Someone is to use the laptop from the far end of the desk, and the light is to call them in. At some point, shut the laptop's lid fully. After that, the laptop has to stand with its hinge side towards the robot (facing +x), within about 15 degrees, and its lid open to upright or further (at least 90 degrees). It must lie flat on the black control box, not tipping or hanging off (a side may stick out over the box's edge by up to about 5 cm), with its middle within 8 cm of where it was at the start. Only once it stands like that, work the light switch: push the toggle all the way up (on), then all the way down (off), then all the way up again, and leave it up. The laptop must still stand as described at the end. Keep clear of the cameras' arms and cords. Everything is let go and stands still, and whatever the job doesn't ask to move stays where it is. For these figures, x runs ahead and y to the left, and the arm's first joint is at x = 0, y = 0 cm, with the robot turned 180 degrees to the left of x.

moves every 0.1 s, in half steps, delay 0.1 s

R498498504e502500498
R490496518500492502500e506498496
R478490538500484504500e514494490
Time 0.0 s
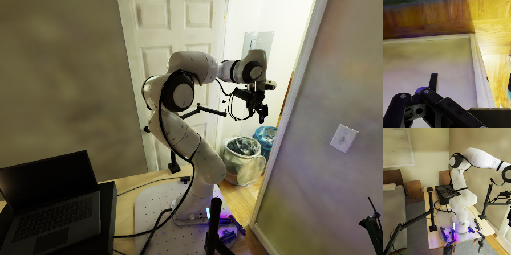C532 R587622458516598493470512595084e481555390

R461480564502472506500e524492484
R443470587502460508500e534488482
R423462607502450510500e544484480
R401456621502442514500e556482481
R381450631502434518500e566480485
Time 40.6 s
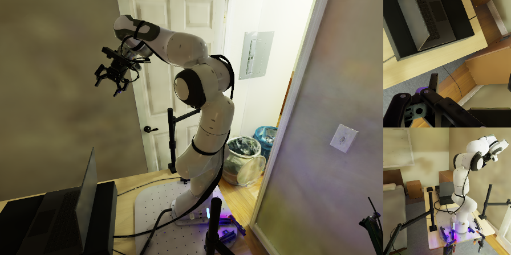C532 R401580457446571455417448518084e513548396

R657470768515562568500e532500488
R628476703515552554500e526500486
R684476716521560554500e530500482
R726476716527570554500e532502478
R678482658524556540500e524502476
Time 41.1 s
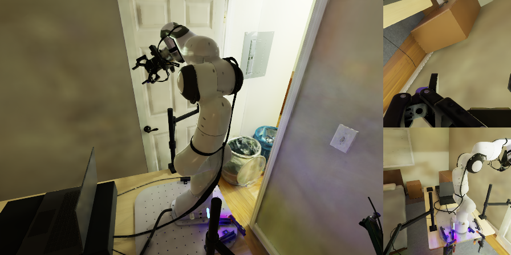C532 R428575503414548484450422537084e517548398

R724486652528562538500e526502472
R745490639532568534500e524502468
R687490598526552526500e518502470
R705496580526554524500e518502468
R697498564526552520500e516502468
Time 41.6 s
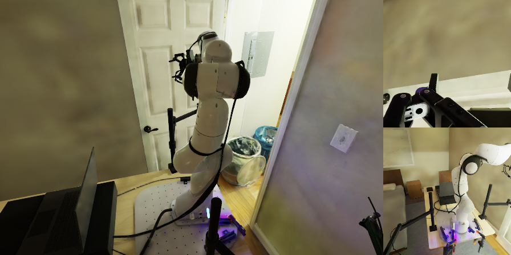C532 R471573533407527524483409537084e521548398

R689500552526552516500e514502468
R648502530520540512500e510502470
R586500511514526508500e506502472
R536496500510514506500
R510496496506508504500
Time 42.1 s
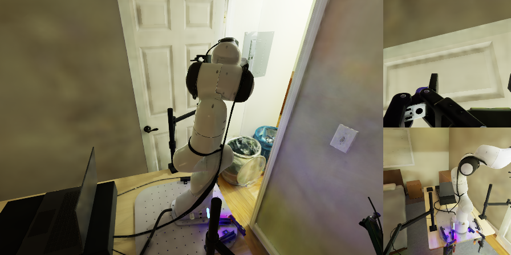C532 R499574542414517547498405530084e523548396

R506496496506508502500
R506496496506508502500
R506496496506508502500
R504498494504506502500
R502498494
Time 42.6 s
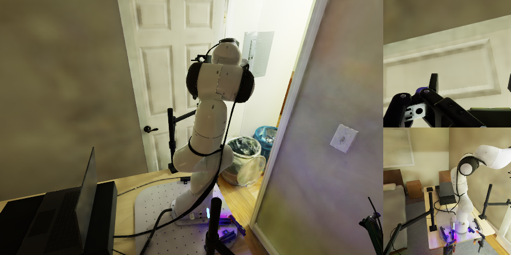C532 R499573542415516549499404529084e524548395

R502498494
R502500498
hold
hold
R502502504
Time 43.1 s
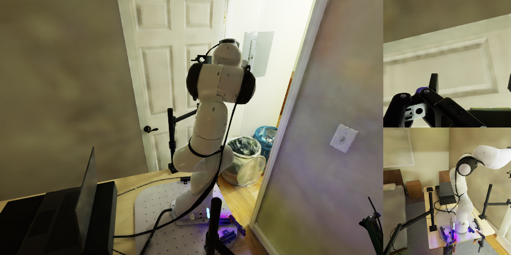C532 R500573541415514551500404528084e524549393

R512502506502502500500e500500506
R542502512506510502500e502500504
R592504521512520506500e504500504
R652510526518534508500e508502500
R716516522522548510500e514502498
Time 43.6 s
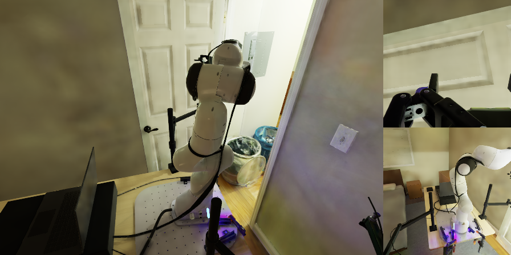C532 R504573542418512555502403525084e524549392

R770526511526562510500e516502496
R702522502520546506500e512502498
R728530482522554504500e512502494
R768540459524568500500e514502492
R712534464518554500500e512502494
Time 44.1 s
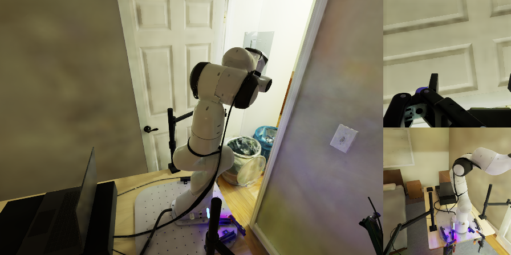C532 R551577543445497583515401506084e526549391

R755548425518566498500e512502490
R791562385516582494500e512504484
R727550404512564494500e508502490
R750566357508574494500e510504484
R764580311506586492500e508504482
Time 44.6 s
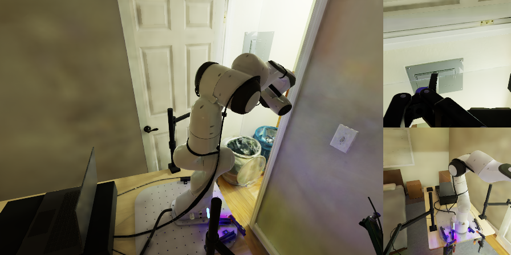C532 R602587526490487599512401488084e528549388

R702564350504566492500e508502488
R706580302500574492500e506504482
R702594266494582494500e504504480
R650572318494562494500e504502486
R640582283490566496500e502504482
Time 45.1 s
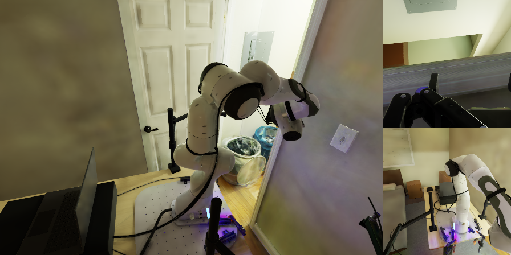C532 R644603488540487591503401484084e528550384

R626590261486570498500e500504482
R592566317488554498500e500502488
R578570301486556498500e498502486
R562570303484554500500e498502486
R552574299484554502500e498502486
